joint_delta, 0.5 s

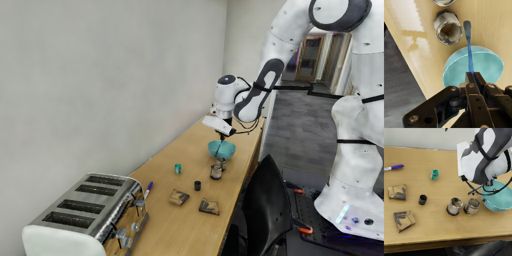R joints 27 16 -47 -140 -33 161 114, 489 -219 188, 10 -41 -91, 97 -16 18, 7. Camera 240 706 607, 39 -85 -37, -90 -43 2

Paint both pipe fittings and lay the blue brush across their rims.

R502496496499497500507493
